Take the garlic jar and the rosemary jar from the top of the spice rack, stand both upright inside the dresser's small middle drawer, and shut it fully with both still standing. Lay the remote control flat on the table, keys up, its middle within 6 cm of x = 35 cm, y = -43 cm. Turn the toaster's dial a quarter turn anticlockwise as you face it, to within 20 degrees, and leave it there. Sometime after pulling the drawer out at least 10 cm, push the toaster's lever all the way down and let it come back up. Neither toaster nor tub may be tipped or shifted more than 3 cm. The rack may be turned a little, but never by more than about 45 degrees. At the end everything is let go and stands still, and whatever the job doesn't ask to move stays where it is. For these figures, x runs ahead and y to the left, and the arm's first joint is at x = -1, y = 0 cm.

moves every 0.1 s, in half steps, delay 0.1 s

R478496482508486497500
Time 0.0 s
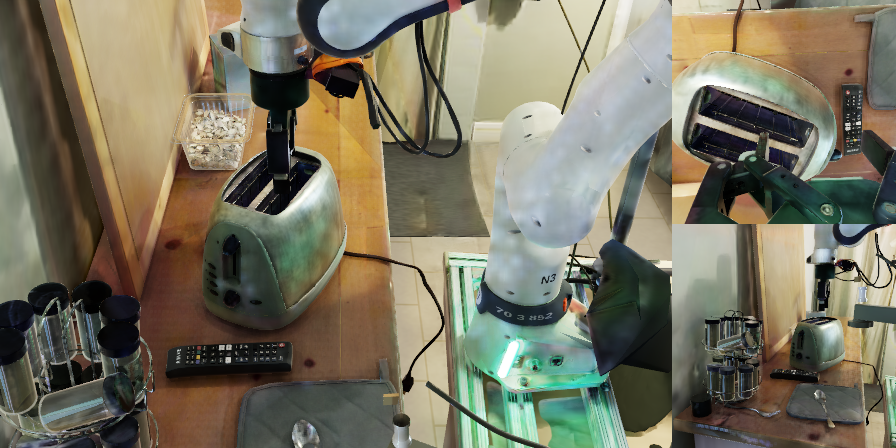C537 R483662486501600498497498400088e601579481

R459490463515472493500
R429496439529450488491
R404500421539434481491
R395520414544424476482
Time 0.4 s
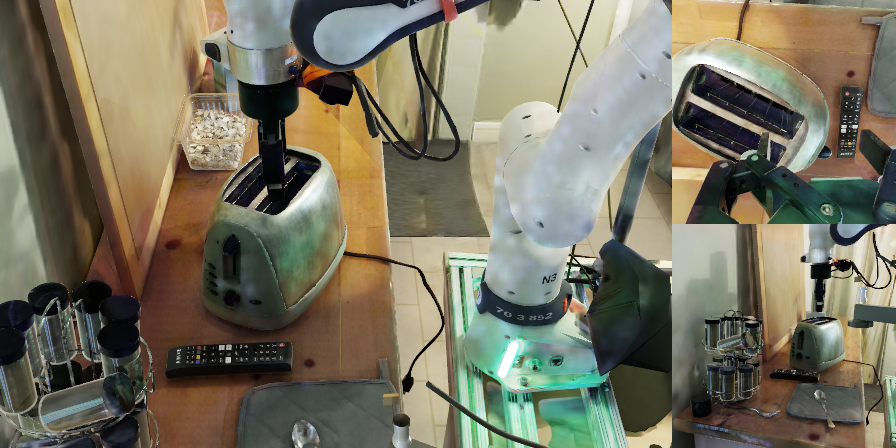C537 R477662479503599510516509402078e593577480

R393536414546418472489
R402570424548418470480
R410594431548420470488
R434630449538434475486
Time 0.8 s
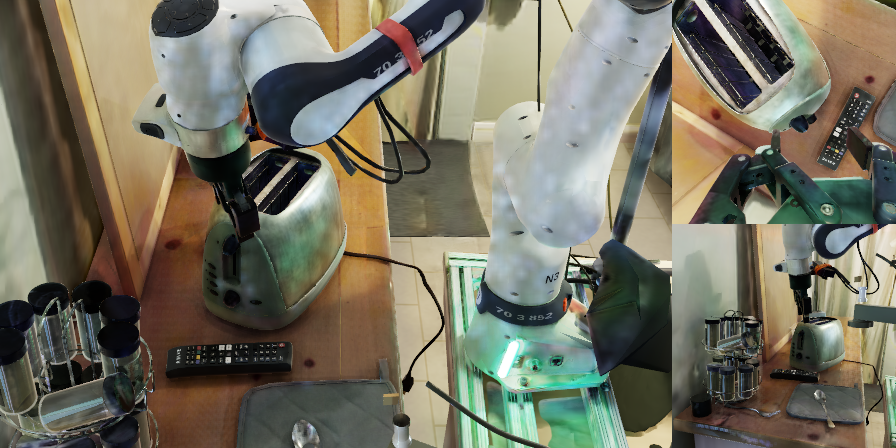C537 R466669468504594533551526418061e575574477

R451654462530446480495
R471652488519464486500
R487642511511476493500
R496606526504488500500
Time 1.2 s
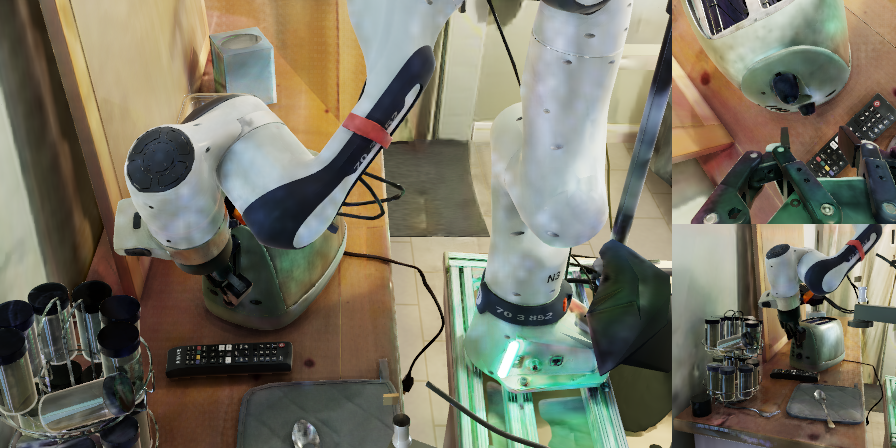C537 R460694463504587549575530441051e554576474

R501572536
R498534530
R494510521
R493498511500500506500
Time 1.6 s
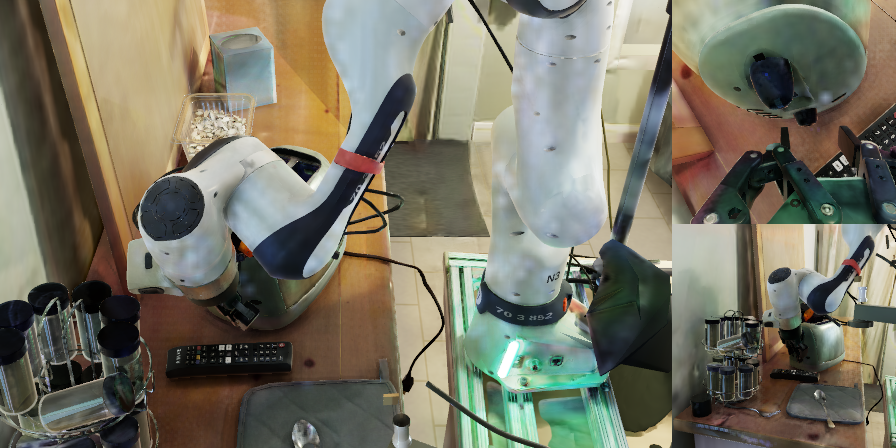C537 R461704467504587550577529443051e549577474

R492494505
R494494504
R494494504
R494496504
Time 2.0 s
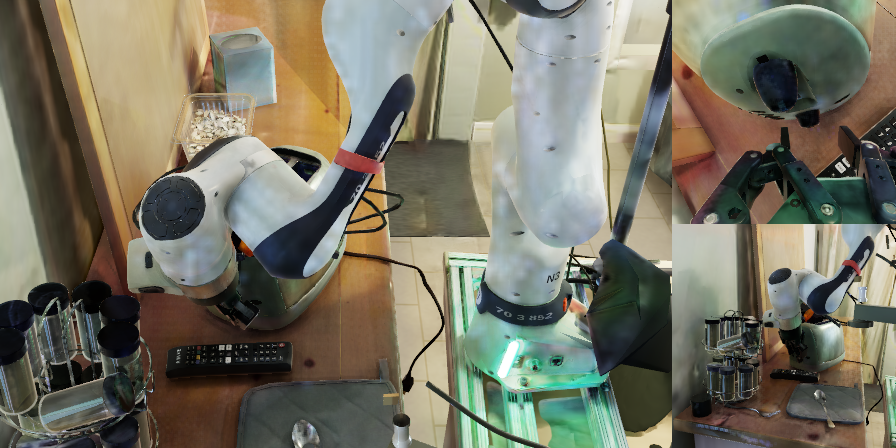C537 R461703467503586550577530444051e549577474

R498496504
R500496504
R502496502
R502496500
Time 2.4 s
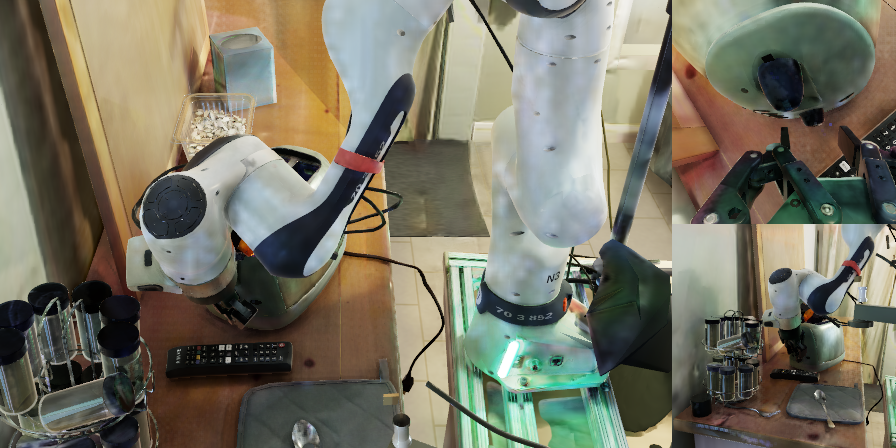C537 R460703468502586550576531443051e549577474

hold
hold
hold
hold
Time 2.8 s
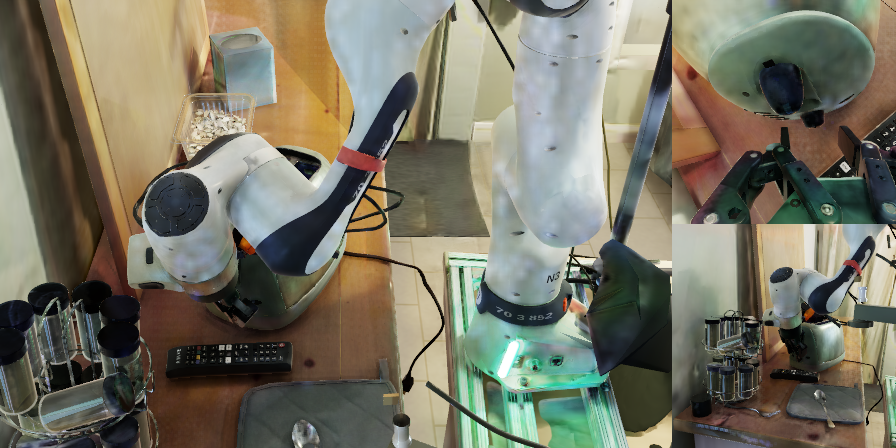C537 R460703468501586550576532444051e550577474

hold
R502508506
R505516514
R505516512
R503512510
R500506504500502500460
R498502502500502500460
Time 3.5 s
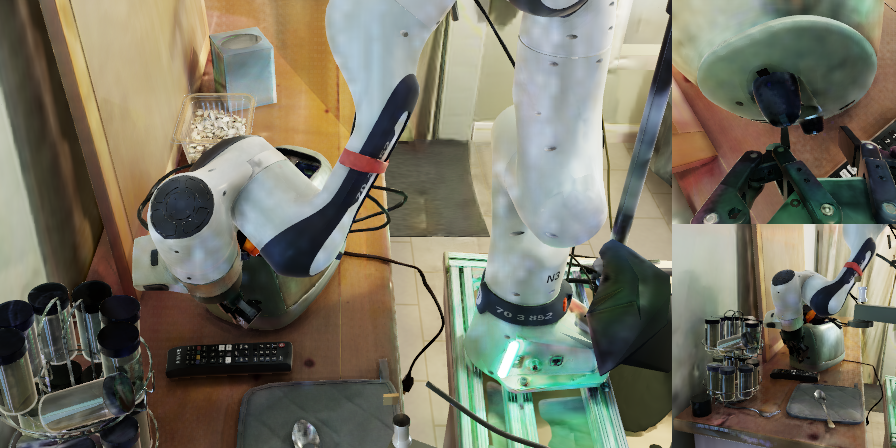C537 R461705469501586550576532444050e550577474

R496500500500500500460
R496500500500500500462
R496500500500500500471
R498502500500500500473
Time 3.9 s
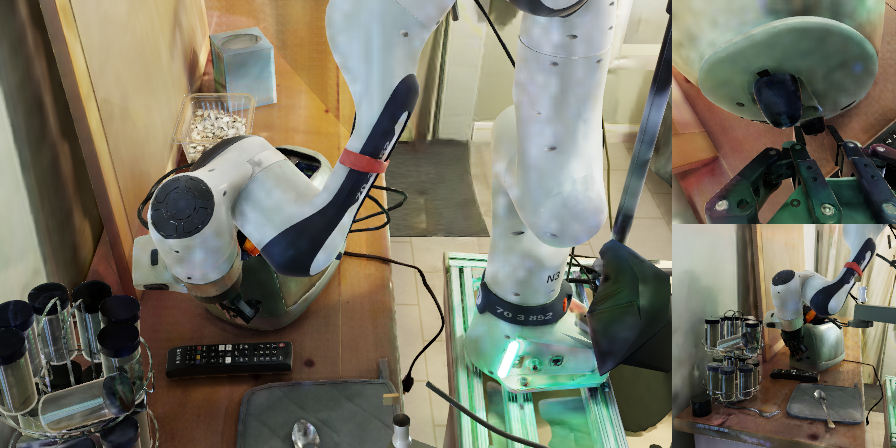C537 R461704469501586550576532444026e550577474

R500502500495496492473
R500502500491492485473
R500502500488488475490
R500502498484484469490
R502502500483482465490
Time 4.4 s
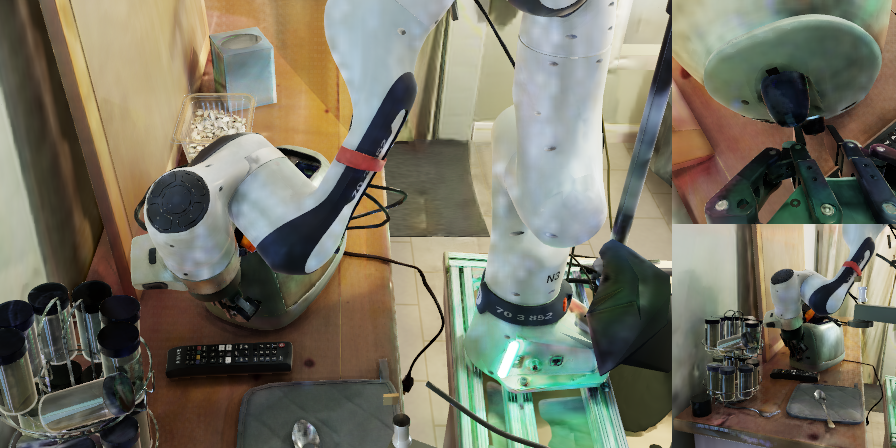C537 R461704469503588548579527445026e549577475

R502502500483482463490
R502502500485480463490
R502502500485480461490
R502502500485480461490
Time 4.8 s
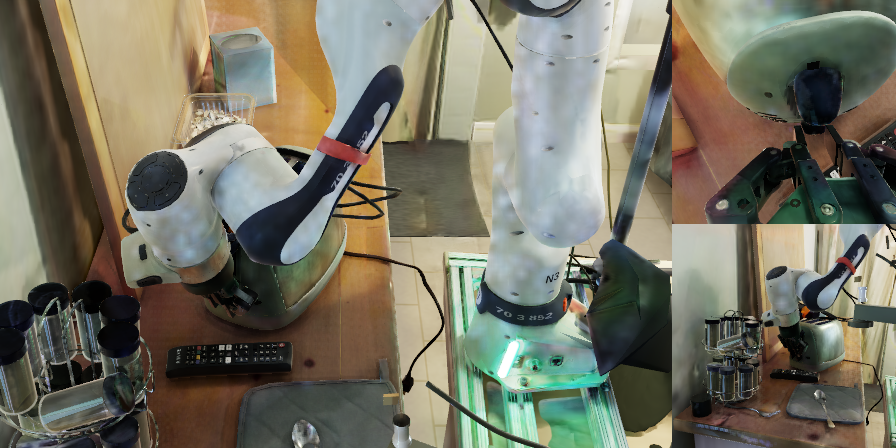C537 R461705469511590542586512451025e548577475

R502502500485480459490
R502502500485480459490
R502502500485480459490
R502502500485480459490
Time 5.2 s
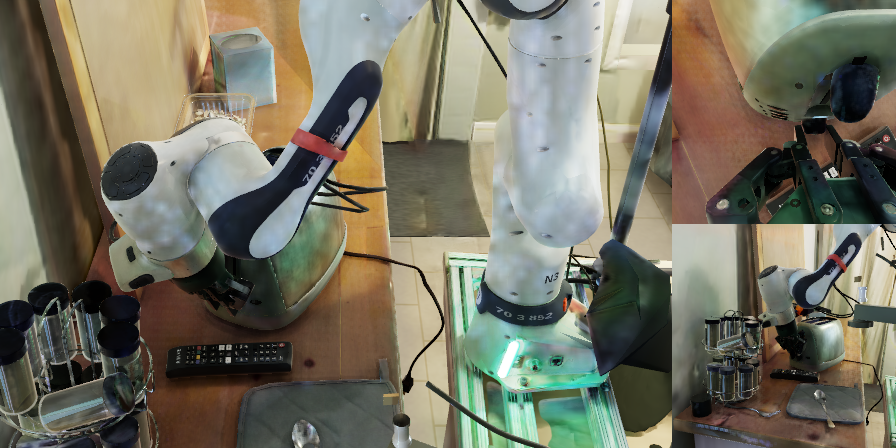C537 R462705469521591537591497458025e544578476

R504502500483478459490
R504500500483478459490
R504500500481476457490
R504500500481476457490
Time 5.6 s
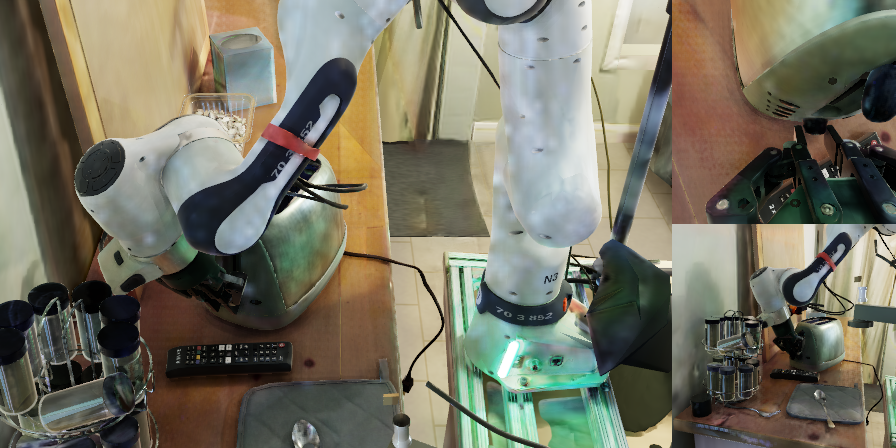C537 R462705469532589533592479466025e538581476

R504500500481476457490
R504500500481476461490
R502500500481478463490
R502500500486482471490
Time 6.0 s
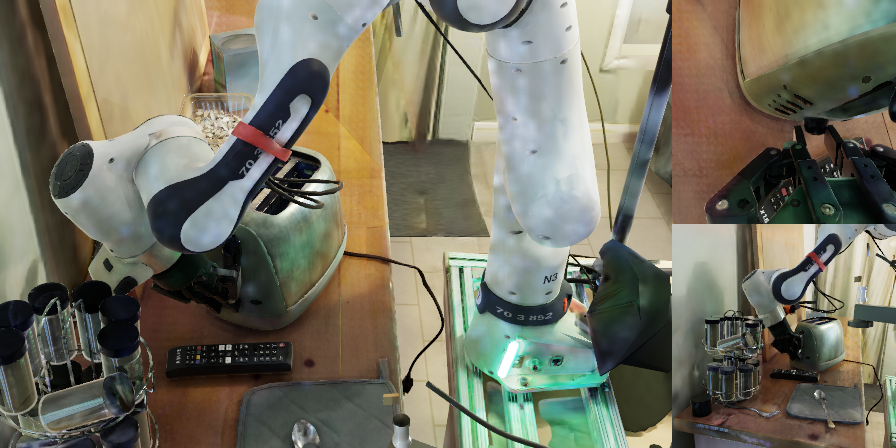C537 R462705469541586531590466474026e533583477

R502500500488486479490
R502500500491488485490
R502500500491490487490
R500500502491492487490
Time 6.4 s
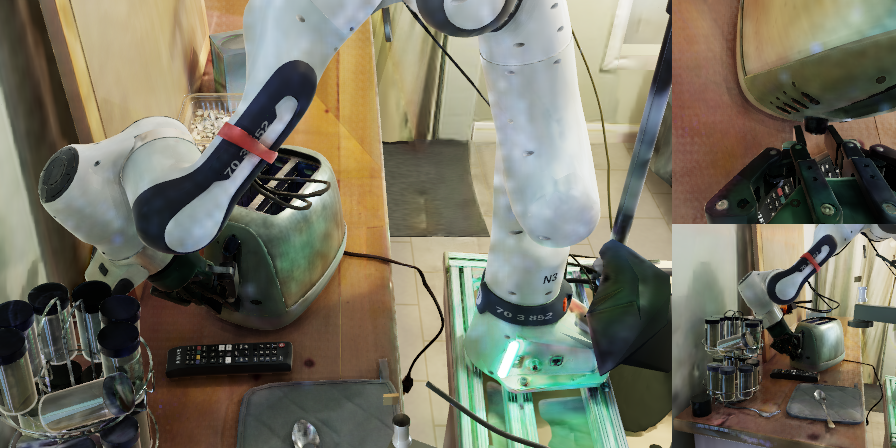C537 R462705469545584530589461478026e530584477

R500500502493492489490
R500500502493492489526
R500500502495494492526
R498496498503502508526
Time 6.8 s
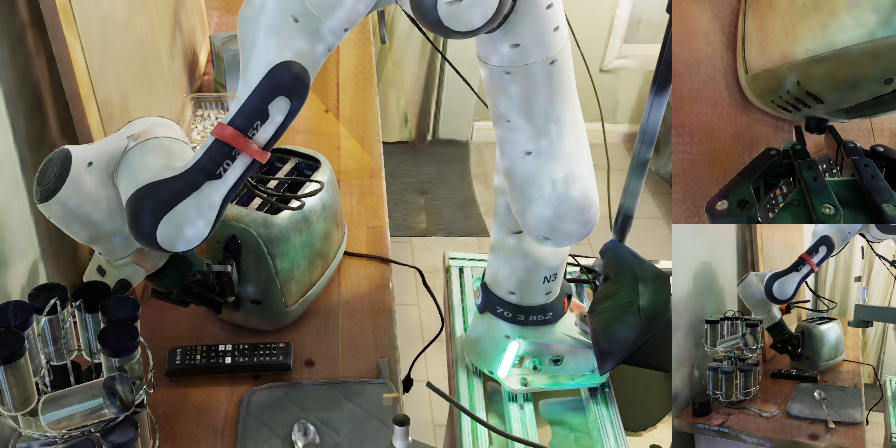C537 R462705469548583529588455483033e529585477

R495492492512514523519
R491484483522526544510
R490480479531536562500
R501478482538542573500
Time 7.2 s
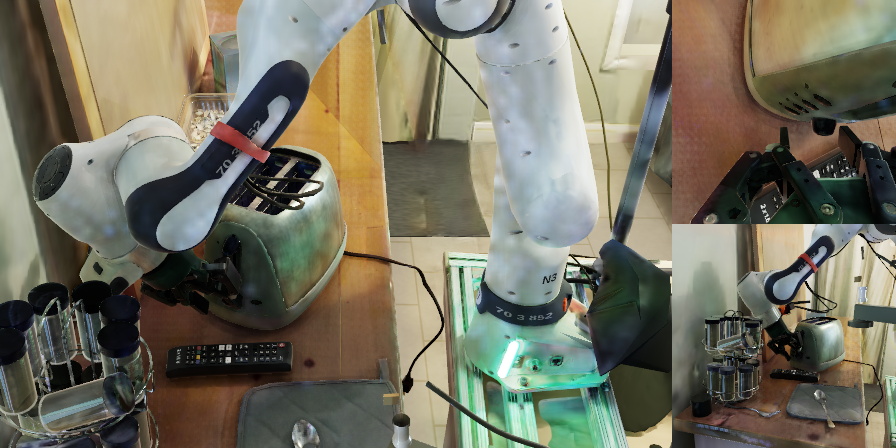C537 R460705469543585530590463476052e530584477

R511478485541546581500
R517484491539546581500
R522490496537546581500
R522496500528538570500
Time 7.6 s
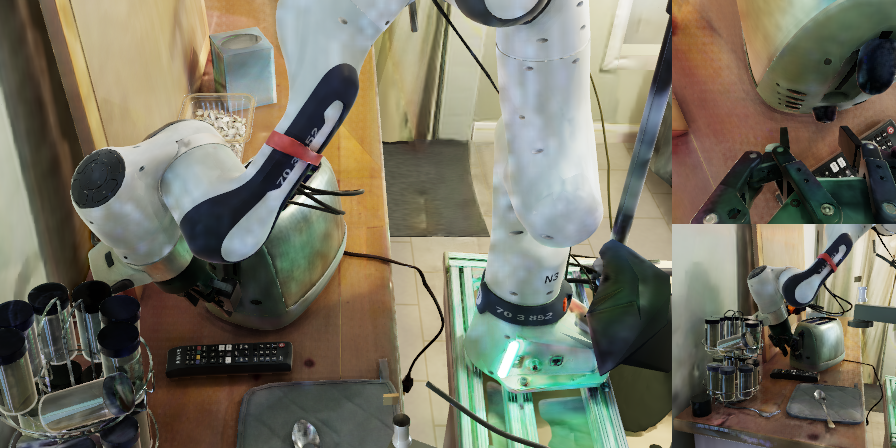C537 R457703468520589542589501455052e539580475

R522500500521532559500
R518498497511522541500
R516496495504514528500
R511494491500510520500
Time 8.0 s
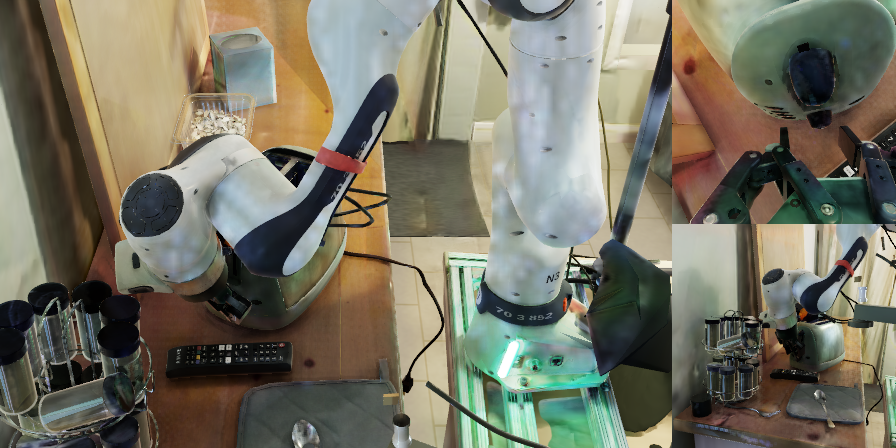C537 R459704469507586551580526446052e545578474

R509494489499508518500
R509494489499506516500
R509494489499506516500
R511494491499504512500
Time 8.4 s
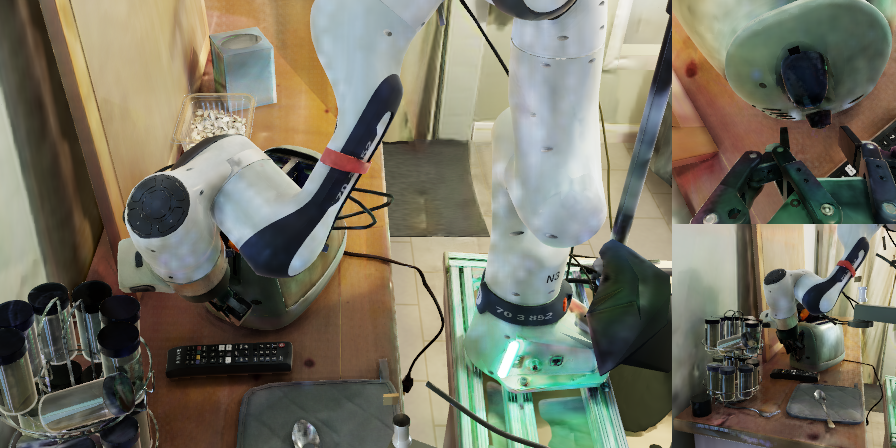C537 R459704469504586551578529445052e547577474

R510494495499504510500
R506496500498502506500
hold
R498502504
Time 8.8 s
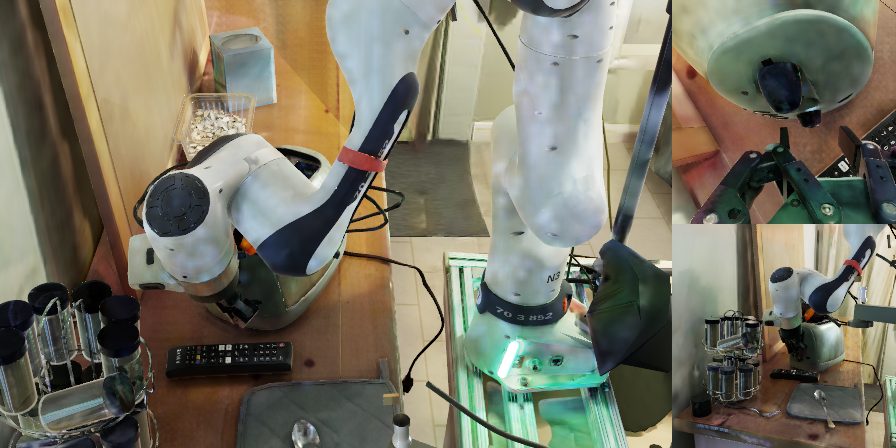C537 R461702468501587550576532443052e550577474

R496502502
R496504500
R496504498
R496504496
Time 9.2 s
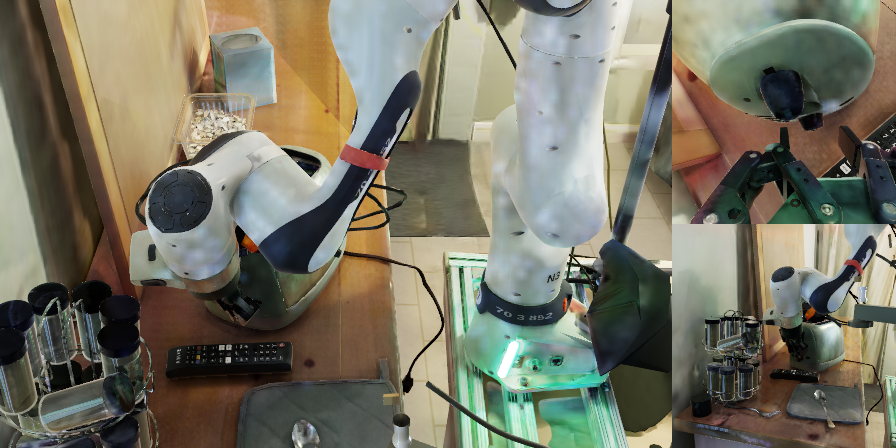C537 R461702468501587550576532443052e551576474

R496504496
R496504498
R496504498
R496504498
R496502498
R494502498
R494500498
R496498500
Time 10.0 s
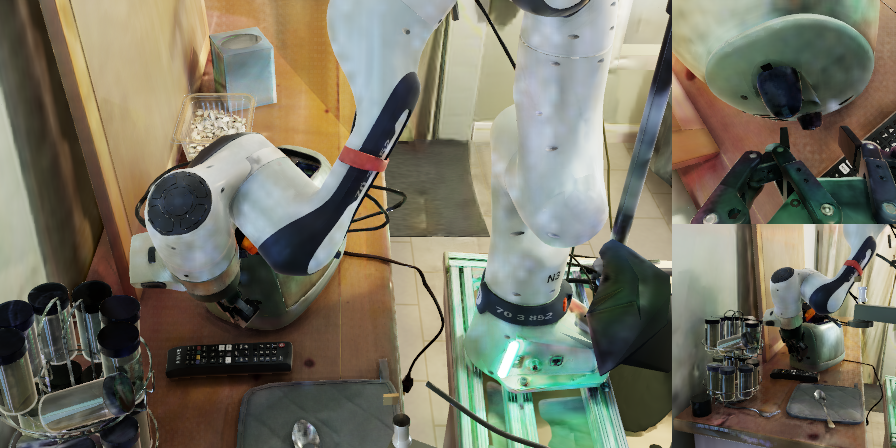C537 R461703468501587550576532443052e550576474

hold
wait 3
R503506508
R505514514
R505514514
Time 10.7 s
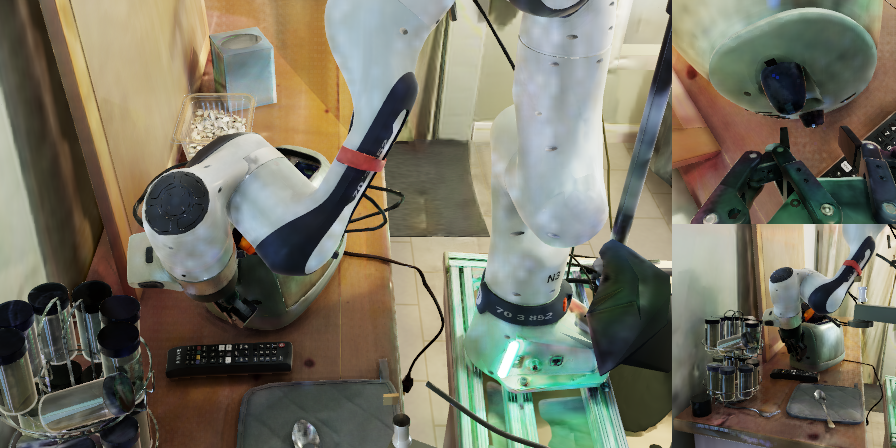C537 R460703468501587550576532443052e549577474

R505512510
R504508506500500500460
R504504502500500500460
R504504502500500500460
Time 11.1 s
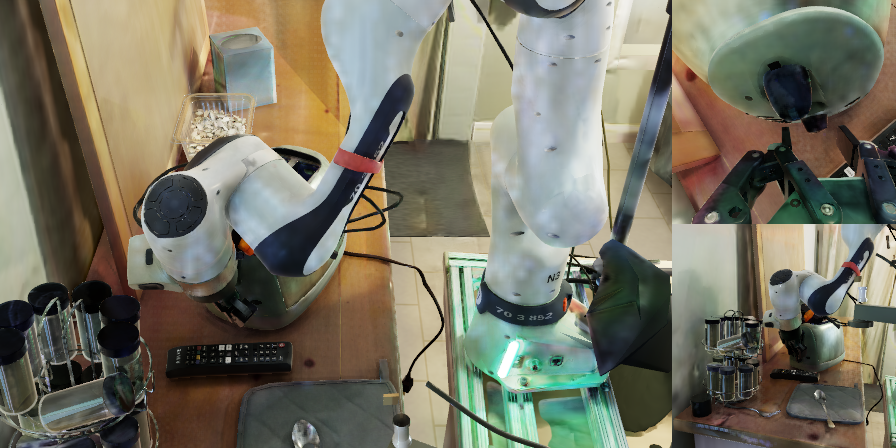C537 R460704469502586550576531443039e549577474

R504502502500500500461
R504502504500500500470
R504500504500500502474
R504502504496496494474
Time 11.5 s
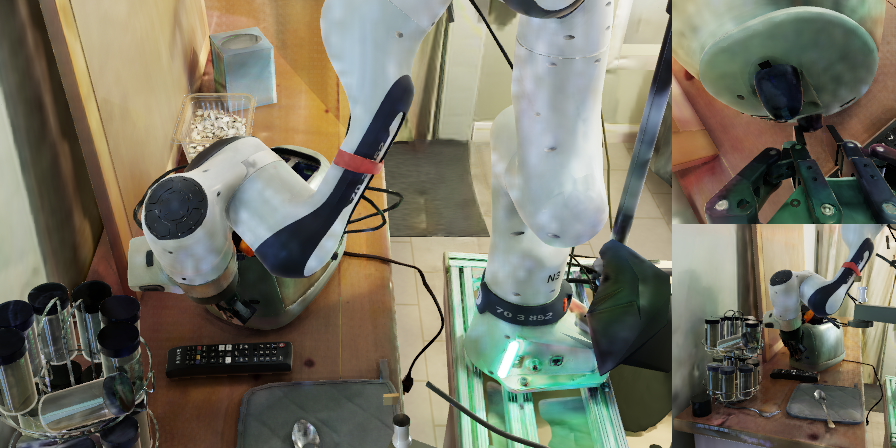C537 R460705469502586550576531444026e548577474

R504502504491492487474
R504502504488488477490
R506502504484484471490
R506502504484484469490
R506502504485484467490
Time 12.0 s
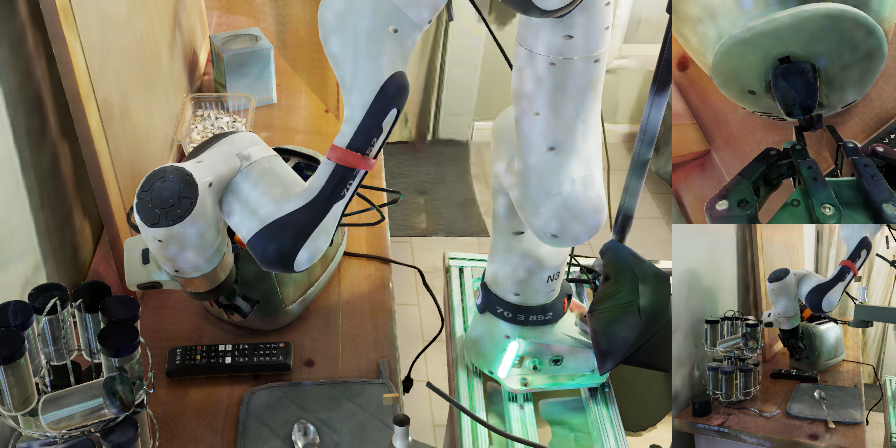C537 R460705469507589545583520448026e548577475

R506502504485484465490
R506502506485482463490
R506502506485482463490
R506502506487482463490
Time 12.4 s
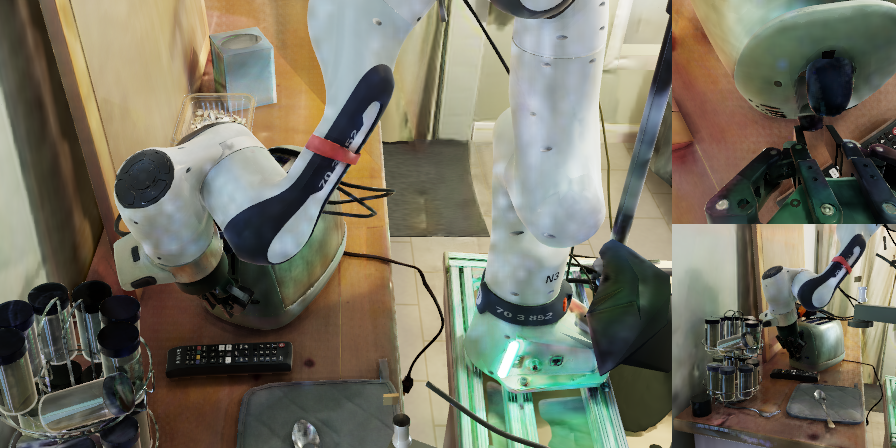C537 R460705469514591540588507453025e546578475

R508502505487482463490
R508502505485482461490
R508502505485482461490
R508502505485482461490
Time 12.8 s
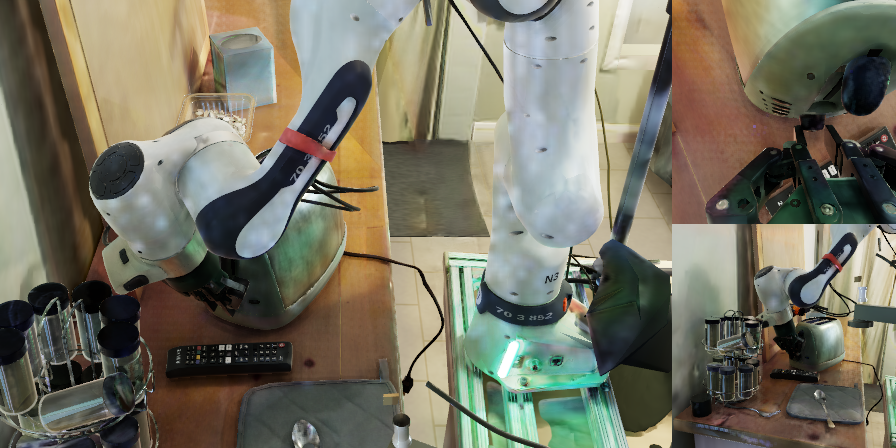C537 R461705468524590536592492461025e542579476

R508502505485480461490
R508502505485480461490
R508502505483480461490
R508502505483480461490
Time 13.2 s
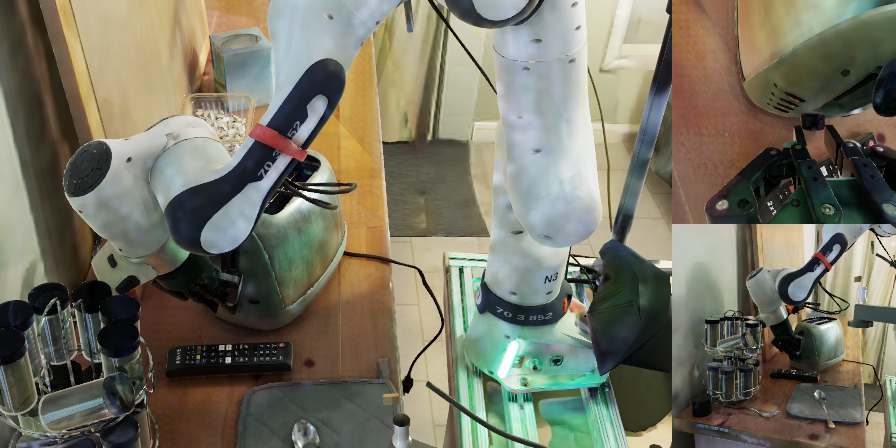C537 R461705468535588532592474470026e535582476

R508502505483480463490
R508502505485482465490
R506502506488486475490
R506502506492490481490
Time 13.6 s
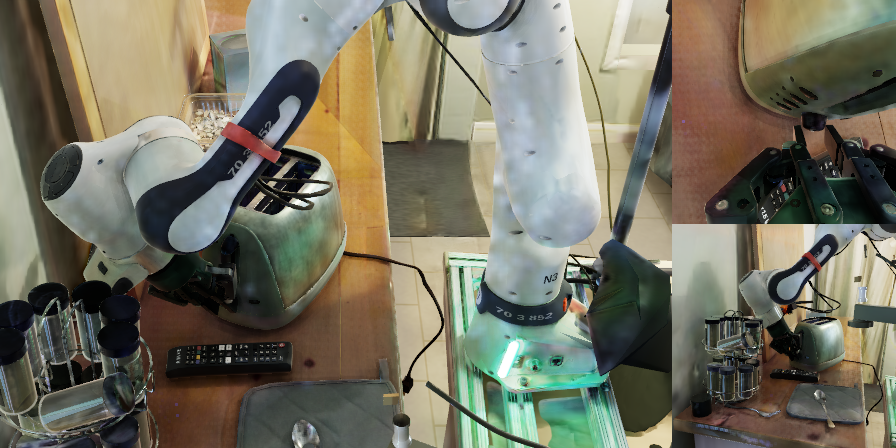C537 R461705468543585530590462478026e531584476

R506504506493492487490
R506504506495494488490
R506504506495496490490
R506504506495496490490
